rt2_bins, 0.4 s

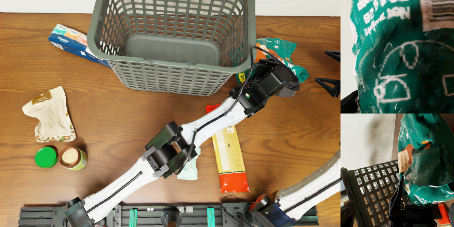R 415 -459 183, 63 66 -40, -44 -12 -89, 90. L 453 -327 106, 76 -49 -43, -47 3 -88, 68. Camera 61 29 788, 33 -4 -94, -2 -100 3

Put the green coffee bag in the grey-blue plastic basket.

0 128 128 128 128 128 128 42 128 127 134 127 127 128 190
